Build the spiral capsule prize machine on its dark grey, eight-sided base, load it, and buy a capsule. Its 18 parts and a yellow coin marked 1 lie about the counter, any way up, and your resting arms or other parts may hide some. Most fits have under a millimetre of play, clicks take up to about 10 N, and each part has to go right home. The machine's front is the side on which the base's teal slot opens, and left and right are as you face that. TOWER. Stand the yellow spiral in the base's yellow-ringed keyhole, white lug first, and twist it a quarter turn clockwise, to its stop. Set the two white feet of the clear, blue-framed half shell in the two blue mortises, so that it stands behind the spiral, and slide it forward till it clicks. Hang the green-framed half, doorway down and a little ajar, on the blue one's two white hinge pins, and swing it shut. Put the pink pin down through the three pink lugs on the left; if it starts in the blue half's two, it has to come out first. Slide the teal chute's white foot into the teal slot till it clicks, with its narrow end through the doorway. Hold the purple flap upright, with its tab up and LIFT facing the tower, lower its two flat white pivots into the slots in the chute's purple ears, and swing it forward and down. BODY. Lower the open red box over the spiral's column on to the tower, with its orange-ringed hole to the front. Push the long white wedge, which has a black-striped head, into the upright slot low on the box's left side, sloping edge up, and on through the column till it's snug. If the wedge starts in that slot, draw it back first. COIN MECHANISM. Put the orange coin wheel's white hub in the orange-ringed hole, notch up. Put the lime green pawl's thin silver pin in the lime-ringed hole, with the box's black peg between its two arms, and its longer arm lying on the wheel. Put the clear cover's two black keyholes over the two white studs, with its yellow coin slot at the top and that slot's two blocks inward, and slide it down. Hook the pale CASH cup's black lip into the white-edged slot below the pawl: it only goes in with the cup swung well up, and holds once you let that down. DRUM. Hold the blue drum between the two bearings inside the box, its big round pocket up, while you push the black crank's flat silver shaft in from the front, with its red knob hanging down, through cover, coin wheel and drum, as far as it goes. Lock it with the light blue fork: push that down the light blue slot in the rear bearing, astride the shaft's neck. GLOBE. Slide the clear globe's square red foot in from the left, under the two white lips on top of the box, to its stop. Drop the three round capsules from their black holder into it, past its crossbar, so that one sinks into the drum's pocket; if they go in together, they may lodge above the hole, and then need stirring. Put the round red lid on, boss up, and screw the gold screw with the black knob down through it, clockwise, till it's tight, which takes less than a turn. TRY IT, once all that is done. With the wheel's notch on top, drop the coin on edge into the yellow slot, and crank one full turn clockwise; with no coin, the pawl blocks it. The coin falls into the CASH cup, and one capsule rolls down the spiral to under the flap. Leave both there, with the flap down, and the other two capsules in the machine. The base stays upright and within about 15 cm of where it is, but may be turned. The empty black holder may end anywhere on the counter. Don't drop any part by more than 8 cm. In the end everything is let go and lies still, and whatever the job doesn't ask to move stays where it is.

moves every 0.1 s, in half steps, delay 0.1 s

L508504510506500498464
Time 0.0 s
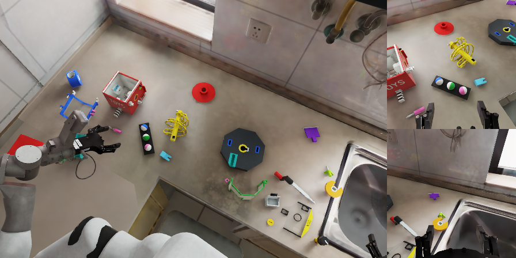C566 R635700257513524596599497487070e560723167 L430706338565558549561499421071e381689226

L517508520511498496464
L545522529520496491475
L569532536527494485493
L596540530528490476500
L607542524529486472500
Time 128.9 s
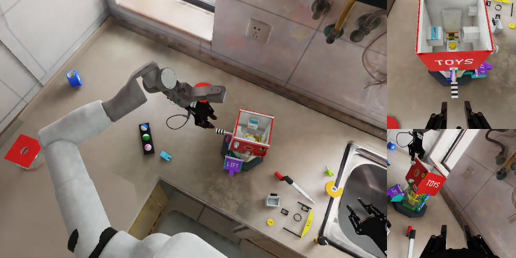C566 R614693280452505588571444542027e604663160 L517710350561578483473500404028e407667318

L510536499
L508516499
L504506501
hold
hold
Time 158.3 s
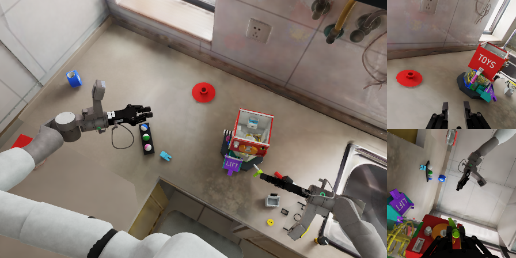C566 R550704303411503545489402483011e615673200 L462704360595518527532465412024e373648277

R455478492490514558491
R465472495489516556491
R471474495489516556491
R479480499489518556491
R484486501486520555491
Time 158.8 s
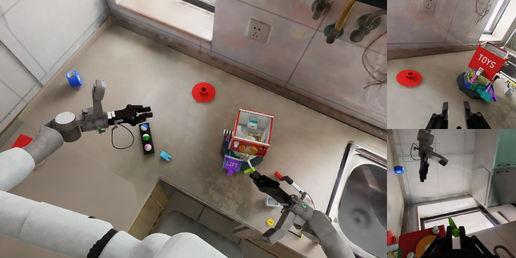C566 R543696303428464560537408488011e613681199 L462704360595518527532465412024e373648277

R490494503484522554491
R493498504486522553491e482552495
R501508508484524554491e476558497
R508512512483526552491
R513524515481528550491
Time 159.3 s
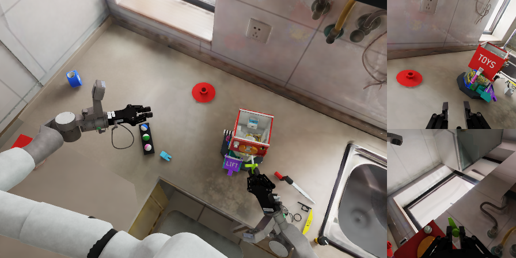C566 R545695306466448578572432486011e608692199 L462704360595518527532465412024e373648277

R517528520480528549491
R521532527481524540491
R525530532485520532491e464554499
R522522529490514522491e468546492
R519520521492510515491
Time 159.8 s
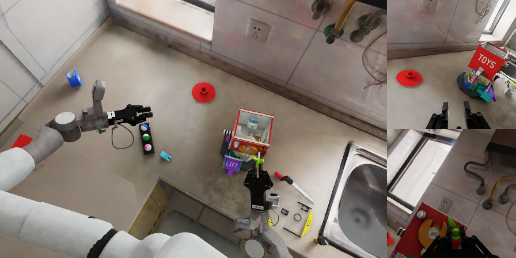C566 R551701313499454589587456477011e602703200 L462704360595518527532465412024e373648277

R510512511496506506491
R501504504
hold
hold
hold
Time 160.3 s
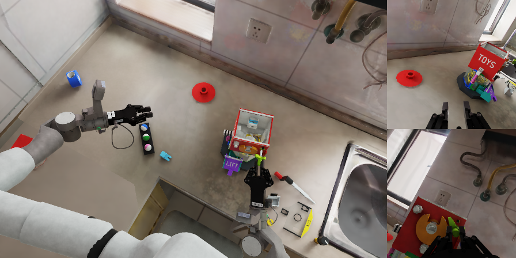C566 R552703315503455589587458476011e600705200 L462704360595518527532465412024e373648277

R503504501504498494491
R504504505508496491491
R507504508504498494491
R503500510
R501498508e489512493
R501498508e488514489
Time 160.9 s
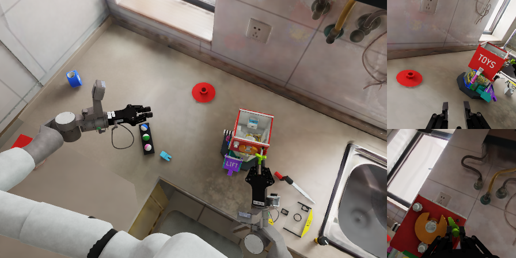C566 R553703316499452588586455476011e600706201 L462704360595518527532465412024e373648277

R504502507
R503502510
R501502510
R501502510
R503502510
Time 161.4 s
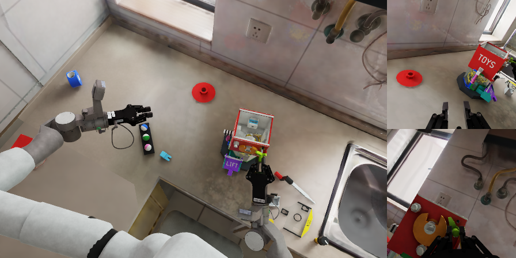C566 R553703318500452588586455476010e598708200 L462704360595518527532465412024e373648277

R504500511
R504500511e491510499
R501500510e491510497
R502502508
R503502510
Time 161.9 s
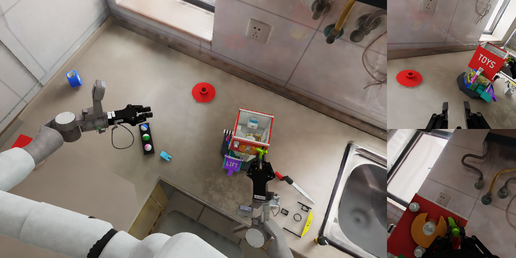C566 R554703320500452588586455476010e597709201 L462704360595518527532465412024e373648277

R504500511
R503500510
R502500506
hold
hold
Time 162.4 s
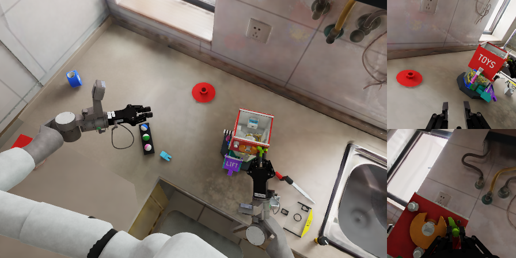C566 R554703322500452588586455476010e597709201 L462704360595518527532465412024e373648277

hold
R501500502
R501500504
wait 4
R500502500498500486491
R497502499494500475491
R499502496492500469491
R499502496492500469491
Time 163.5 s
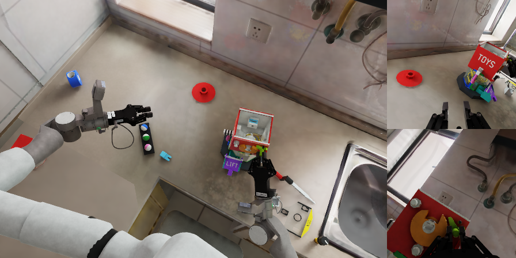C566 R554703322493456589579443478010e599707201 L462704360595518527532465412024e373648277

R499502496494500483491
hold
hold
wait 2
R499500498500500500514
R499500498500500500512
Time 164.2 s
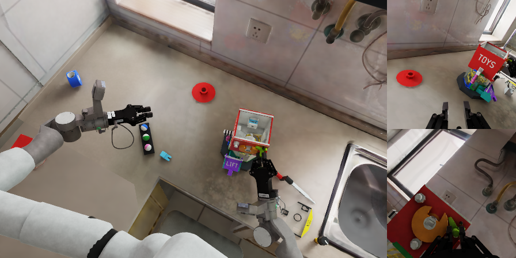C566 R554703322490458590574436479011e601704199 L462704360595518527532465412024e373648277

R500500500500500500510
hold
hold
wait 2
R500502494
R501504489
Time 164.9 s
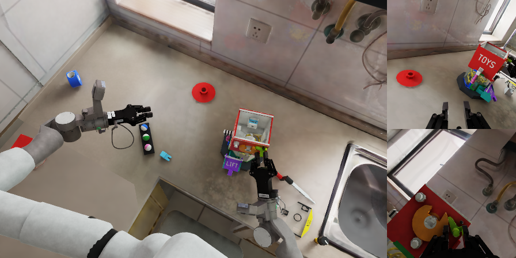C566 R554703322490458590574436479021e602703198 L462704360595518527532465412024e373648277

R500514475
R502520461
R496530455492496494500
R491534454486492488500
R484536465469484476538
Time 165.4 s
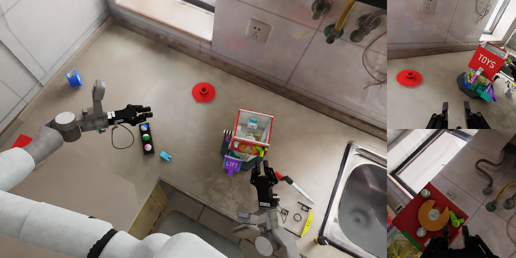C566 R554707314487461591573434482021e603700193 L462704360595518527532465412024e373648277

R480536477458478468538
R487522481457476466526
R494518483457478466508
R505516482455478466500
R515512480457478466500
